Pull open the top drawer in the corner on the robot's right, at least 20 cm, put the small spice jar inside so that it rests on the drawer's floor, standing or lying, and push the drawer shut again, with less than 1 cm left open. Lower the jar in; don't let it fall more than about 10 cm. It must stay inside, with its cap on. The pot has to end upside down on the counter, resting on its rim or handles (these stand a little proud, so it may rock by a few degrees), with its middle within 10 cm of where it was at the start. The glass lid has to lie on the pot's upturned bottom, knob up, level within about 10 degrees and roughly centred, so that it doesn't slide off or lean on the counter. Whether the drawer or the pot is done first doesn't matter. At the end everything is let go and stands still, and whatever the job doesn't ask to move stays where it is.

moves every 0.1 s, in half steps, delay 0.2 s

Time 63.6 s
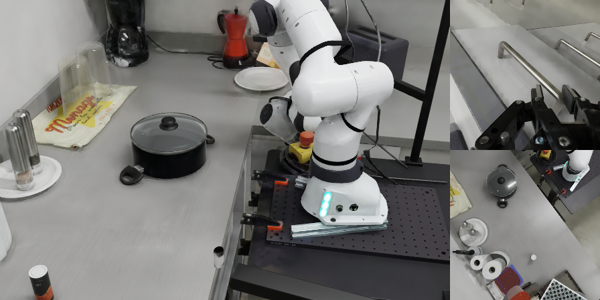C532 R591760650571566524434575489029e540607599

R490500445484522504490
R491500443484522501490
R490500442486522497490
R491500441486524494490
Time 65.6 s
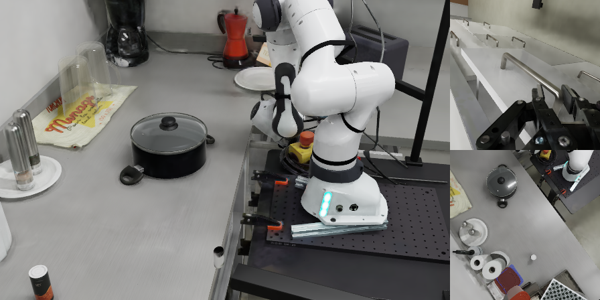C532 R588760635578563498437577490026e542606600

R503500497
hold
R504500501
R504500501
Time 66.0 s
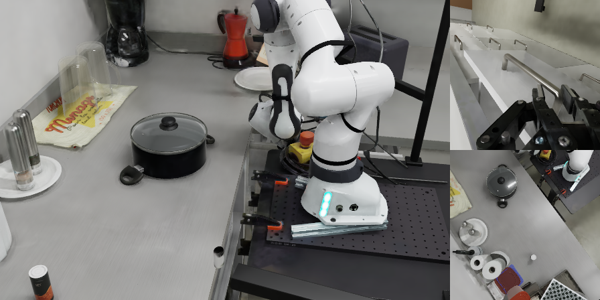C532 R588759634579561496438578491026e540607599

R504500501500500500514
R504500501500500500514
R504500501500500500514
R504500504499496499508
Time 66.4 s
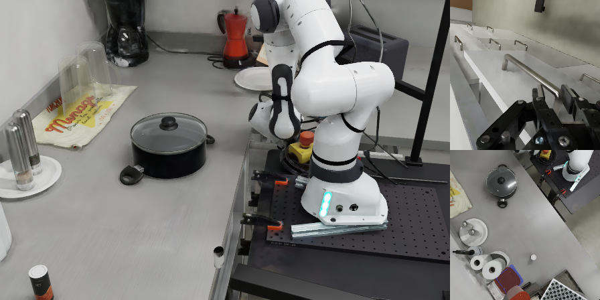C532 R588759634579561496438578492028e540607599

R506500506
R506500506
R506500506
R503500506
R501500507
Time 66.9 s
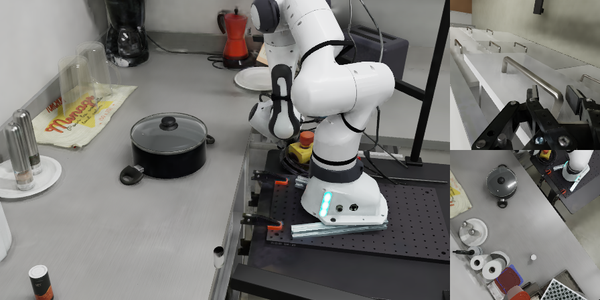C532 R588760633579561495438578493039e540607600

R501498507
R500498506
R489490503499502504500
R479482501496504507500
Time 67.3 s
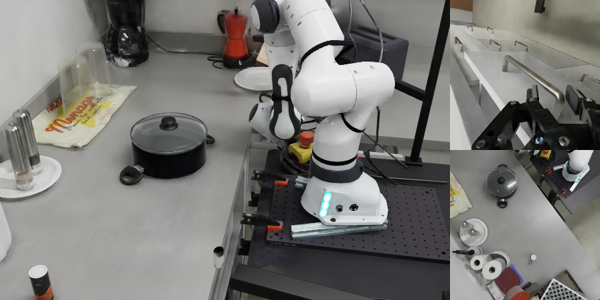C532 R589760633579561496439579492039e540607600

R462468499496508513500
R445454496496514518500
R429436494500518525500
R421422495504520530500
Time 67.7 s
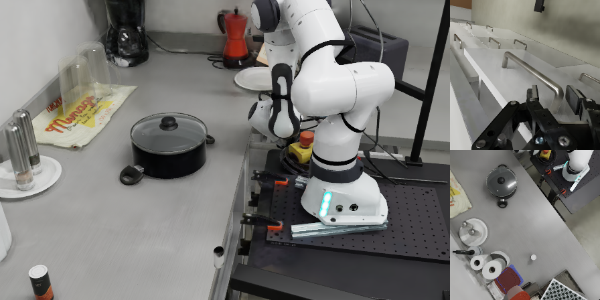C532 R587759635578562496438578490039e541606599

R414412496511520534500
R408408496516520538500
R405408496521520541500
R405408499523520542500
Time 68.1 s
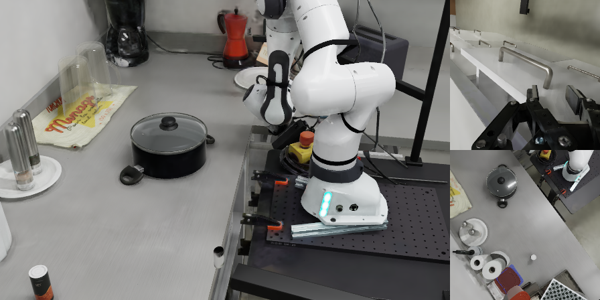C532 R576750638570571494429570497039e544596596

R408412502526520542500
R411418504527522541500
R424442520524518538500
R438464534524516535500
